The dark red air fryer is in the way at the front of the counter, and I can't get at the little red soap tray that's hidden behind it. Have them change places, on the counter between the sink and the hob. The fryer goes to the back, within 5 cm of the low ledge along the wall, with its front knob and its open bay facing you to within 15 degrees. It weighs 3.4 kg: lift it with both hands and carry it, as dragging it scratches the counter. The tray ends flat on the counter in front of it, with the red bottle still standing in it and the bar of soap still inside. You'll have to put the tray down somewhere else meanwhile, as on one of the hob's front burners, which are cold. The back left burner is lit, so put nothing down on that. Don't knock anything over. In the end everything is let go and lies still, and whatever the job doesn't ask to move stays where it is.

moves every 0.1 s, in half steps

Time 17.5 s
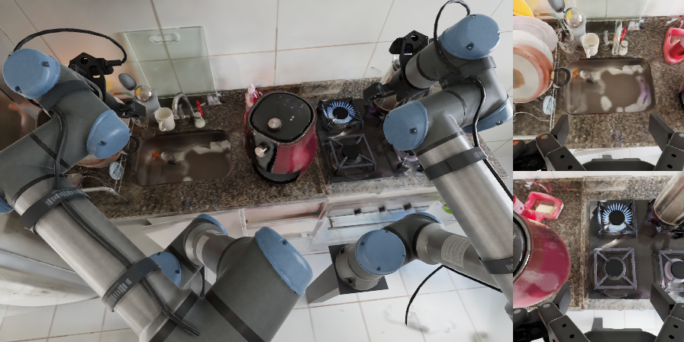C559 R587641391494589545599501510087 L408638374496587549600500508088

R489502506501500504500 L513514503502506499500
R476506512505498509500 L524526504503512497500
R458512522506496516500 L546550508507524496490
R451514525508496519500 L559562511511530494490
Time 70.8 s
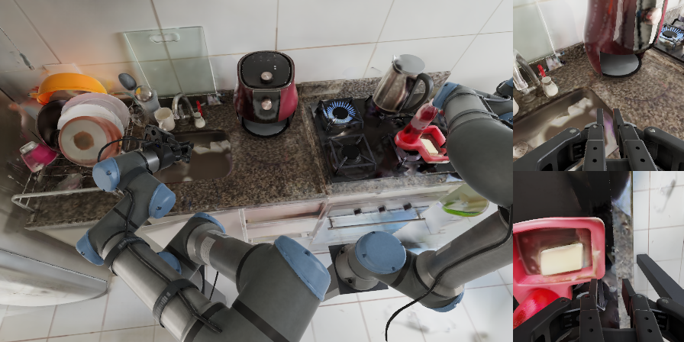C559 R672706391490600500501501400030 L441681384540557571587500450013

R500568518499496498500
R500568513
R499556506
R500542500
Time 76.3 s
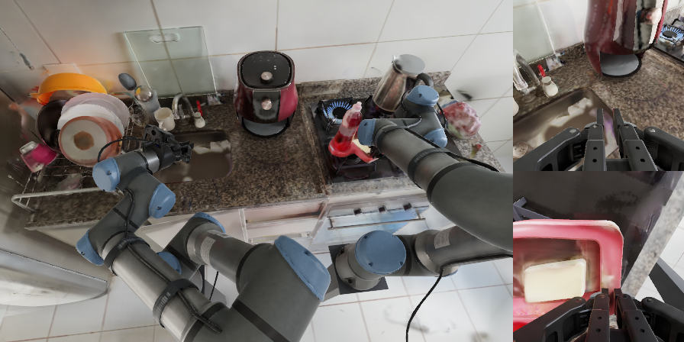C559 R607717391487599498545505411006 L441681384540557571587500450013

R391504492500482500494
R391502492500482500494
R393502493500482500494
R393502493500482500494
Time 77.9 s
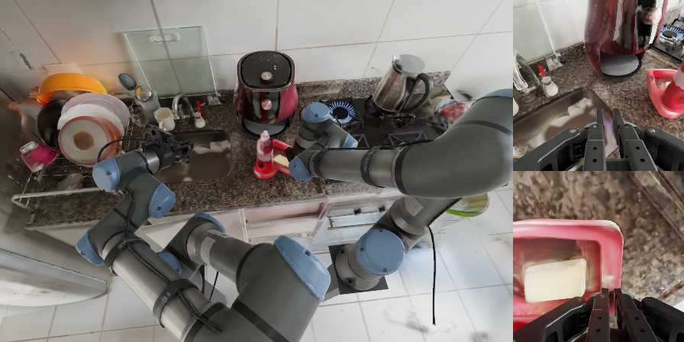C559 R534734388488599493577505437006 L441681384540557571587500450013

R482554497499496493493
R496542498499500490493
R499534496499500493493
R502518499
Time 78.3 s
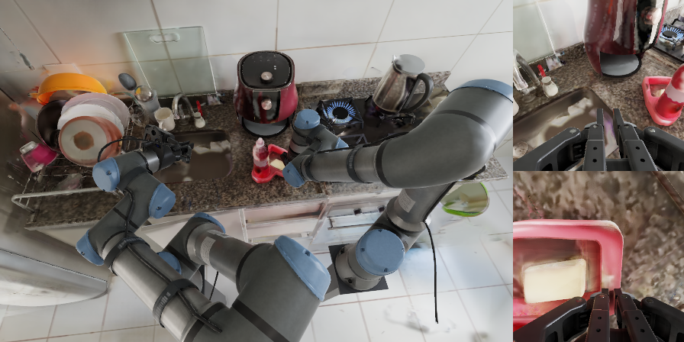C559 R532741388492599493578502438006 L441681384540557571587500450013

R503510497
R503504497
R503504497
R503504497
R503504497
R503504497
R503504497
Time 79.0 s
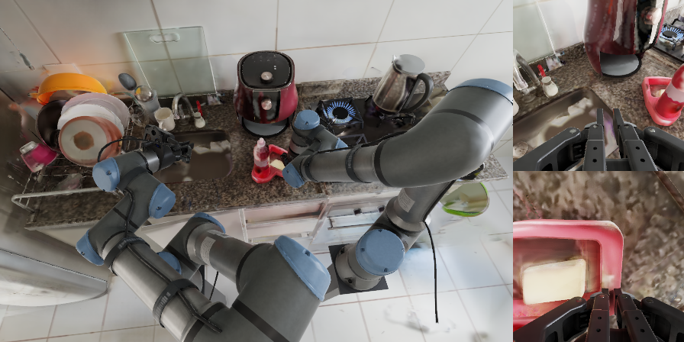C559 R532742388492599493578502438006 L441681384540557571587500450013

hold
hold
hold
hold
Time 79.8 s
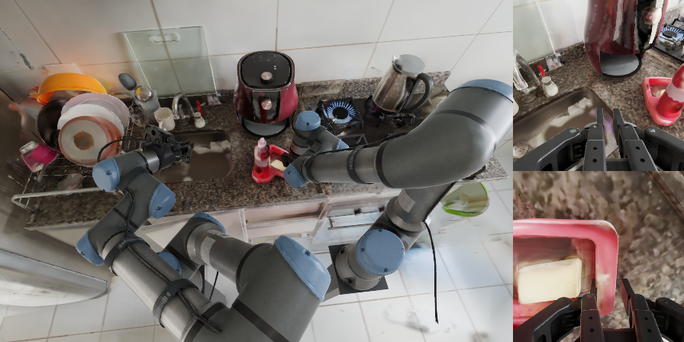C559 R533742387493599493578501438028 L441681384540557571587500450013

R500432503
R500416503
R520394493501500502512
R541390484501500502512
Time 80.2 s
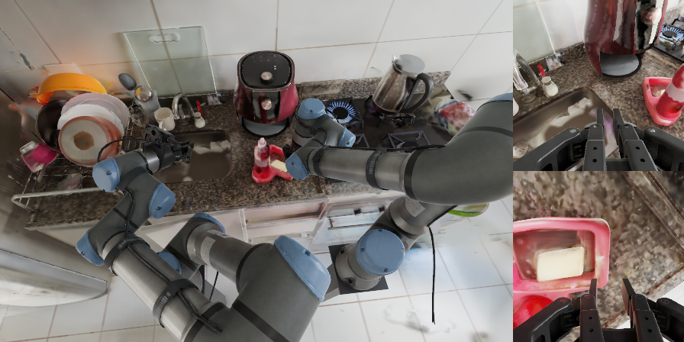C559 R536725386493599492578500438035 L441681384540557571587500450013

R568386475501500502527
R578390469501500502517
R584394466501500502531
R582396468501500502519
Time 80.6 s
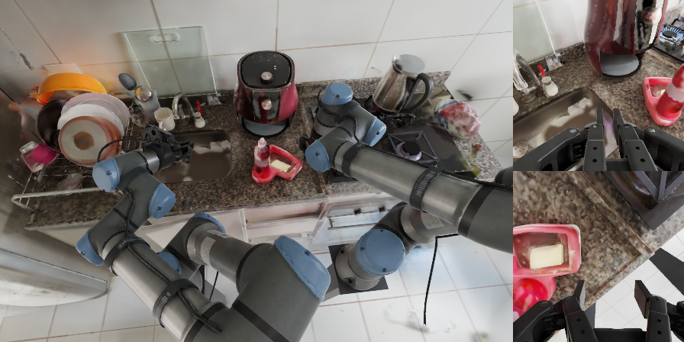C559 R548708381493599493578501438058 L441681384540557571587500450013

R569410474500500500525
R559422477500500500514
R541446484501500502514
R529460488501500502505
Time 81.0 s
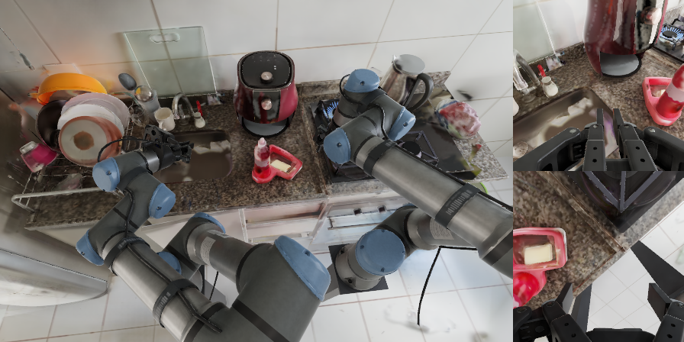C559 R560694376493599493578501438085 L441681384540557571587500450013

R513480494
R504490499
hold
hold
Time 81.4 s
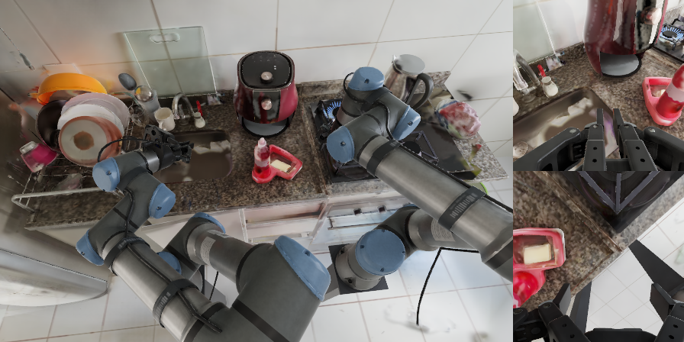C559 R562692376493599493578501438087 L441681384540557571587500450013

hold
hold
hold
hold
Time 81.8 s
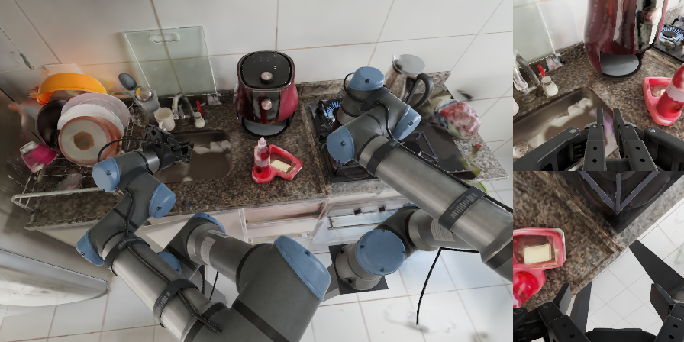C559 R562692376493599493578501438087 L441681384540557571587500450013

hold
hold
hold
hold
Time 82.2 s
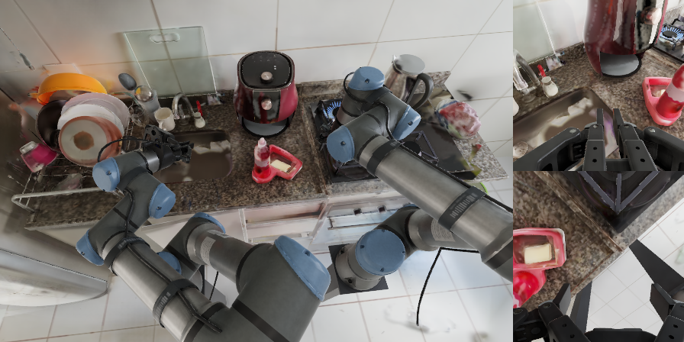C559 R562692376493599493578501438087 L441681384540557571587500450013

hold
hold
hold
hold
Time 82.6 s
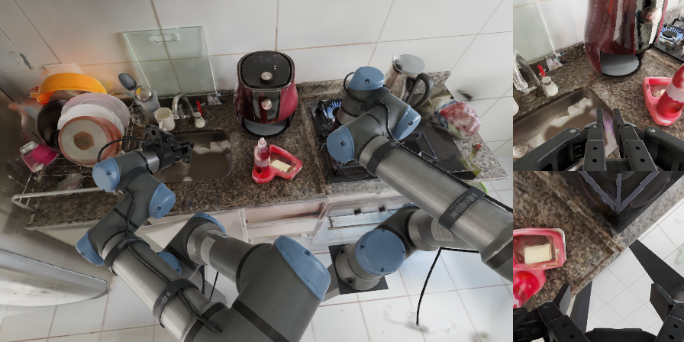C559 R561692376493599493578501438087 L441681384540557571587500450013

done
